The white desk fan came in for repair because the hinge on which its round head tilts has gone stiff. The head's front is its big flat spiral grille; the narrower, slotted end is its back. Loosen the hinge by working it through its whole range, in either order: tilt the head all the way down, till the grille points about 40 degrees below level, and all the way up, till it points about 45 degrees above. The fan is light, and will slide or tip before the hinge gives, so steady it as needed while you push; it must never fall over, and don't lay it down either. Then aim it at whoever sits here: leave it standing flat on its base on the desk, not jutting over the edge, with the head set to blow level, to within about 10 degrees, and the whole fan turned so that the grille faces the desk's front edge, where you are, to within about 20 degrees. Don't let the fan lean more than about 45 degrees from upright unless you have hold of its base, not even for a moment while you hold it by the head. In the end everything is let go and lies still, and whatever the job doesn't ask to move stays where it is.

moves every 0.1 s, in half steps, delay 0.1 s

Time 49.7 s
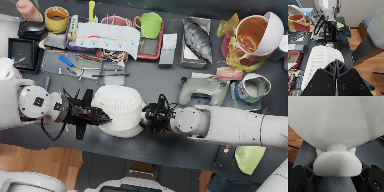C579 R496743275433573515522500598041e598645250 L473703268568573490486500401000e401583253

L506482521499476494500
L503490514500488498500
L502496504
hold
hold
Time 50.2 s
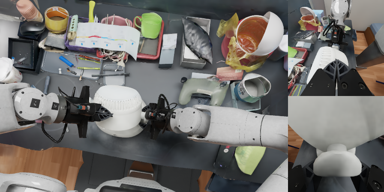C579 R496743275433573515522500598041e598645250 L474701272570571499498500400000e400582250

hold
L503504506
L505508512
L503510512
L501508508
L501508508
L501508508
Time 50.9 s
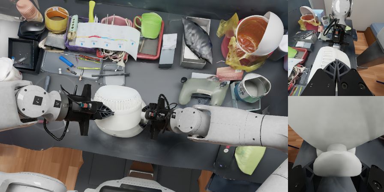C579 R496743275433573515522500598041e598645250 L474702273570571499498500400000e400584251

L501508508
L501508506
L501504512
L502502516
L500500522
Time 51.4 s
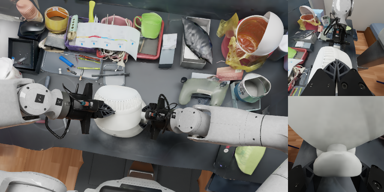C579 R496743275433573515522500598041e598645250 L475703274571571497497500400000e399585253

L501500526
L501502532
L499502534
L497504532
L497506532
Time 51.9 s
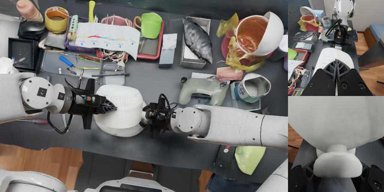C579 R497743276434573515522500598041e598645250 L477703278571570497496499400000e400586255

L497508532
L497508530
L497510528
L495510527
L495512527
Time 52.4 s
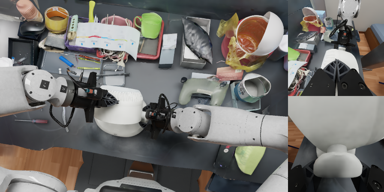C579 R497743276434573515522500598041e598645250 L478703283571570497497500400000e400588257

L495514527
L495514527
L494516523
L494516523
L494516523
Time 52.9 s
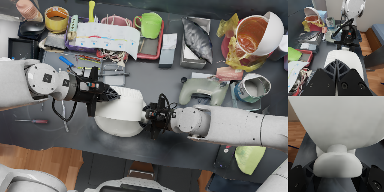C579 R497743276434573515522500598041e598645250 L479704288572570498497500400000e401590260

L494518521
L494520519
L494518517
L491518513
L491502507
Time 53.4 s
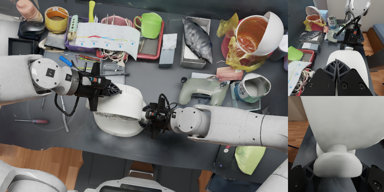C579 R497743276434573515522500598041e598645250 L480706292572570499497501400000e402592263

L490488503
L494476503
R507502509 L500470502
R507502509 L500470502
R507502509 L500470502
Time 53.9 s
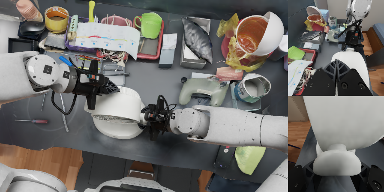C579 R495743274433573514520500598041e598645250 L479702292570571499498500400000e402589260

R505502508 L500472502
R505502508 L498484502
R505502506 L498496500
R504502504
hold
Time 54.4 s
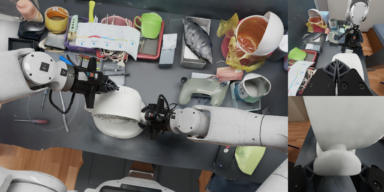C579 R496743274433573514521500598041e598645250 L479698293570571499498500400000e402586257

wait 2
R502500502500500498530
R502500502500500498530
R498498500500500500526
R496498496500498502506
R496498496
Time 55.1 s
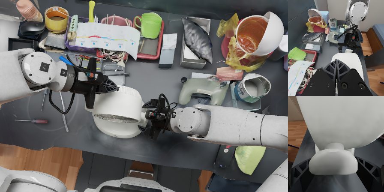C579 R497743275434573515522500598069e598645250 L478698292570571499498500400000e402586257

R498500496
hold
R508490497 L496492500
R516482494 L492484501
R520478496 L490480503
R520478496 L488480503
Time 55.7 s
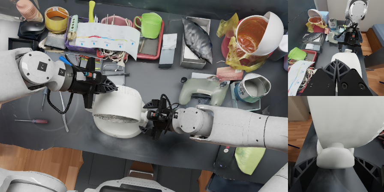C579 R498741274433573514521500598070e600643248 L477696292570571498498500400000e401585256

R520478496 L488480503
R520478496 L488480503
R520478496 L490480503
R516482496 L492482503
R516482496 L492482503
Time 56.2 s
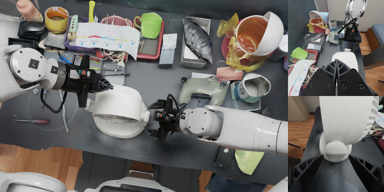C579 R503735274433573514521500598070e604639243 L474692292570571498498500400000e401583251

R518480496 L490482501
R522478496 L490480503
R522478496 L490480503
R520478496 L488480503
R520478496 L488480503
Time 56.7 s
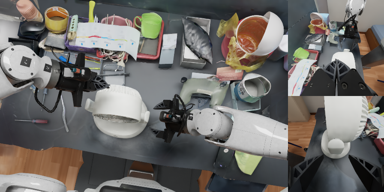C579 R508730272433573514521500598070e608635238 L472688292570571498498500400000e400581247

R520478496 L488478505
R516482498 L490482505
R508490499 L494490505
L498496504
hold
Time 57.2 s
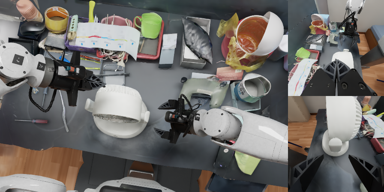C579 R511727272433573515521500598070e611633233 L470684292570571498498500400000e399579244

hold
hold
hold
hold
hold
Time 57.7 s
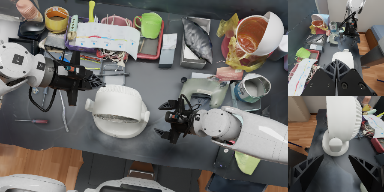C579 R511726272433573514521500598070e611633233 L470684292570571499498500400000e399579244

hold
hold
hold
hold
hold
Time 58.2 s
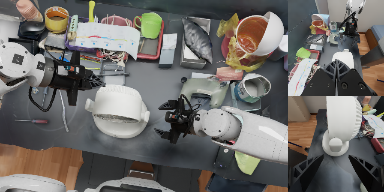C579 R511726272433573514521500598070e611633233 L470684293570571499498500400000e399579244

hold
hold
hold
hold
hold
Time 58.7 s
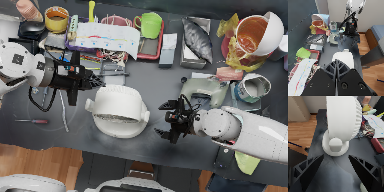C579 R511726272433573514521500598070e611633233 L470684293570571499498500400000e399579244

done
